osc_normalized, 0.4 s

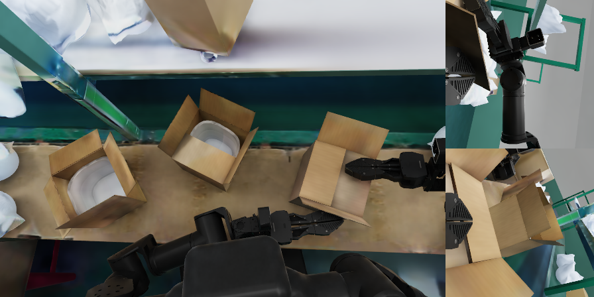R 257 -357 208, 24 93 -29, 87 -34 -37, 1. L 126 -276 243, -4 -99 10, -98 6 18, 3. Camera 150 -30 1043, 26 2 -96, -16 -99 -6

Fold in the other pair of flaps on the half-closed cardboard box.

[0.000, 0.000, 0.000, 0.000, 0.000, 0.000, 0.96, 0.266, -0.150, 0.018, 0.107, -0.126, 0.190, 0.95]
